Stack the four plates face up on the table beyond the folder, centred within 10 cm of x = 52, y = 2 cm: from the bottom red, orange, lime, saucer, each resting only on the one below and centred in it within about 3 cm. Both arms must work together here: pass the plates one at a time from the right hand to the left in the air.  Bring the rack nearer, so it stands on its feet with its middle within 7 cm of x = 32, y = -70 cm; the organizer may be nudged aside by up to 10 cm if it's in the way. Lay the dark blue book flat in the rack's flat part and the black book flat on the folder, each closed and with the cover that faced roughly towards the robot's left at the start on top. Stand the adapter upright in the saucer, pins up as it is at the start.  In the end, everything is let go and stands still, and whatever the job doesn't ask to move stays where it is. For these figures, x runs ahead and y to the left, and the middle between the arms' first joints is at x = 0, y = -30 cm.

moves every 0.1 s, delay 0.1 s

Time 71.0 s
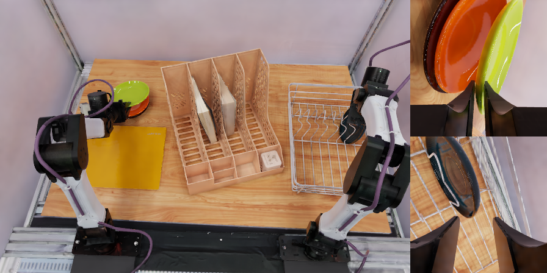C559 R624703385549578539584469456043 L424722421499558581499419558007

hold
hold
hold
hold
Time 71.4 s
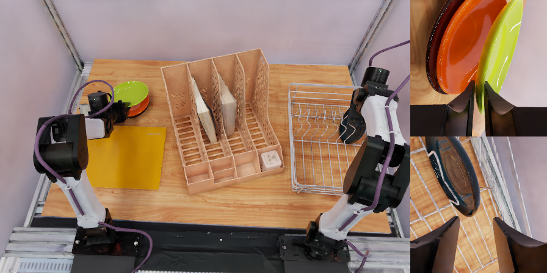C559 R624703384548579538585469456043 L424723421498558581498418558007

R500498501
R500498501
R505505505 L500506499502498501494
R509512508 L500511499504497502494
R513519512 L500517499506495503494
R515522515502500499500 L499518502508494504494
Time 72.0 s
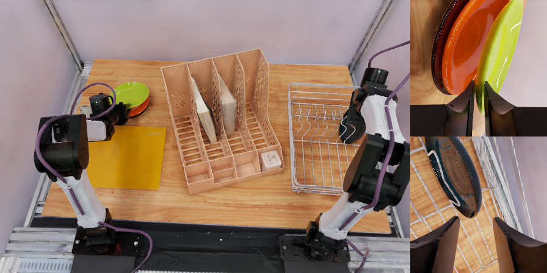C559 R624705385548580537585469456043 L424725420497557582498418557007

R516519514 L497513504510493504494
R515516512503500499500 L496507507511493504494
R511510507502499499490 L495504505508495504494
R507505504502499499490 L495502503504497503494
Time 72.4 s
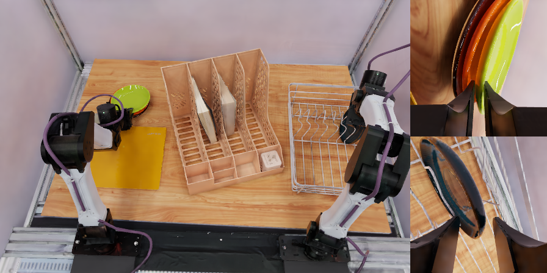C559 R628711389549579536584469455041 L425730420491550586497413550007

R505502502501499499493 L496502500
R504502501 L497503499
R504502500 L497504499
R504502500 L498503499
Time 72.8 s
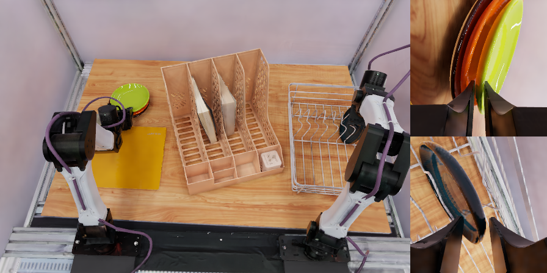C559 R628712389549579537584469455033 L424730421489547587497412547007

R503502500501499499491 L498503499
R502503499500499500491 L499503499
R500503499500499500493 L499503499
L500503499
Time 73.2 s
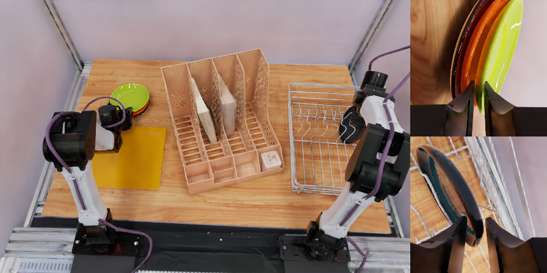C559 R629712390550578538583469455025 L424730421488547587497412547007

L500503499
L500503499
R499500500500499501476 L500497498499500500514
R499499500500500501476 L501492497499500500514
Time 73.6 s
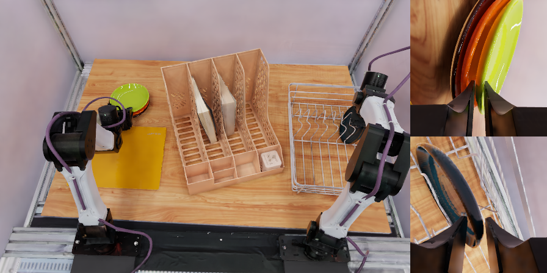C559 R629712389550578538584468455019 L424730421488547587498412547007

R499499500500500501487 L503486488499500500513
R499500499500500500488 L504485477
R499500499500500500488 L505474468497500500500
L506462466
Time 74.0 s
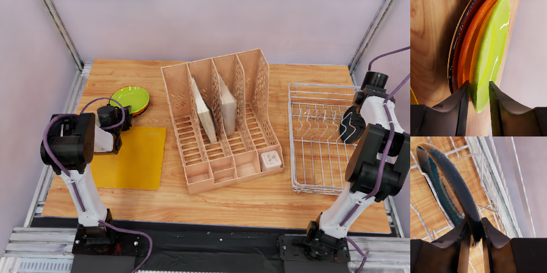C559 R629712390549578538584469456014 L424727418488546588498412547019

R501489499 L506445469
R503479499 L505433471
R506462498502501500490 L506432465497504499500
R510446497505502499490 L507440457493508499500
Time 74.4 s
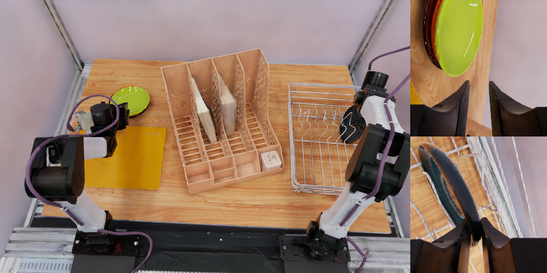C559 R629711389548579538585470456013 L426709409488543590499410543020

R515426494514505497490 L509446448490514499500
R519409493523507495490 L511445444490519499500
R512395489529508496490 L516445440489523500500
R504387489532509498490 L525447436489527499500
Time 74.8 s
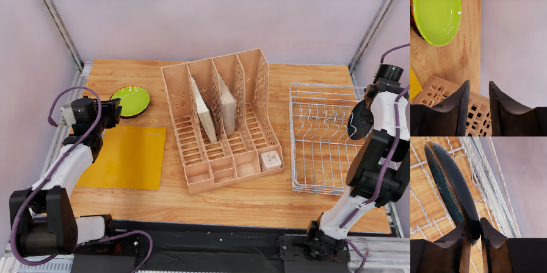C559 R631700387547578542584474453012 L426688396496544590505410544020

R473408489526506507490 L541453436487532499500
R442435487517502517490 L551459434486534499500
R418463484508498525490 L565466437486536499509
R405478482503496529490 L573470438487537499509
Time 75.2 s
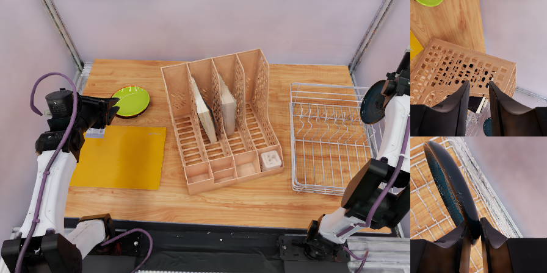C559 R627676382548569554581489443012 L434670382517548586518413545021

R401481480502495530490 L581475441488538498512
R403478477502496531490 L579476445488535499507
R406474475503497530490 L576478451489533499510
R406472476503498531490 L573480456489530500506
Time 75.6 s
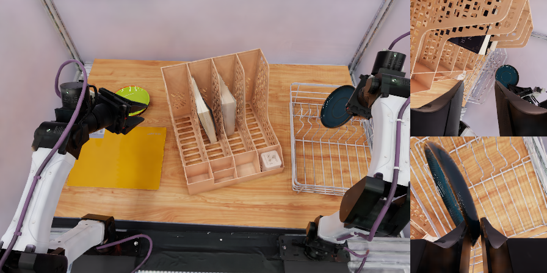C559 R599675378523581554585510449012 L459661367547555569536417541035

R405473476502498531490 L561483463491525500507
R405475477502498532490 L550483468492520500500
R405475477501498532490 L533485476494513499505
R406476476501498533490 L522486482495508499500
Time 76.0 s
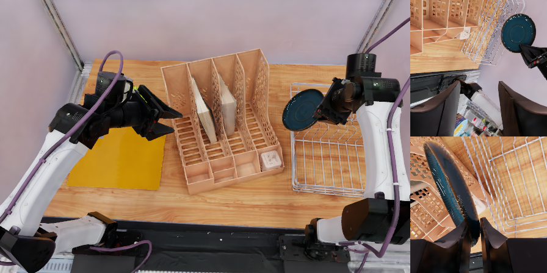C559 R572672372498584553583532453012 L480657357564560548550420533043

R407480475499498533490 L510490487496504499500
R407483476497498534490 L503490491496501498500
R409481481498499533490 L499491494497499498500
R411477484500499534490 L499491494497499498500
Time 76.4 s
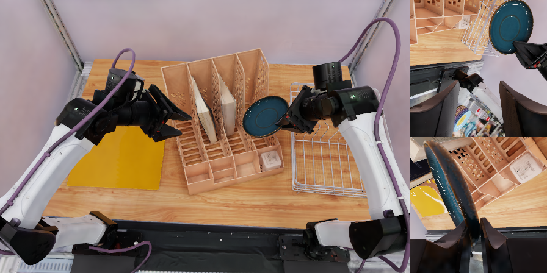C559 R544670364472583549574551456012 L484656355566561543552421532045

R423475488501500531490 L499490494498499498500
R434473492502501528490 L499491494498499498500
R447471496503502524490 L499492495
R454472497504501522490 L499495496
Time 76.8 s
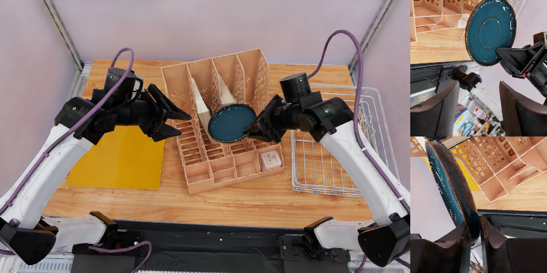C559 R523670359454577545563564455011 L484655354566561543552421533045

R468474498504501517490 L499497496
R480475500505501513490 L500497497
R488474501505501510490 L501498498
R491476500505500508490 L500497498
